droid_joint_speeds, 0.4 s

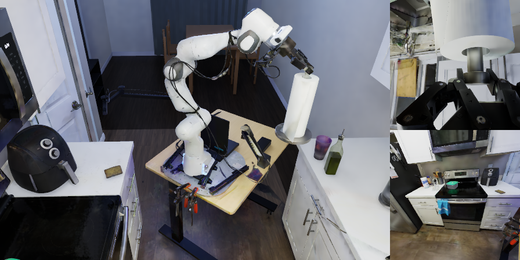R joints 90 -30 8 -104 8 129 -6, -106 521 689, -17 79 -59, -97 -22 -2, 37. Camera 1107 802 1160, -67 -48 -56, -58 81 0

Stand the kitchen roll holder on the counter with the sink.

[0.02, 0.20, 0.07, -0.01, -0.01, 0.21, 0.01, 1.00]
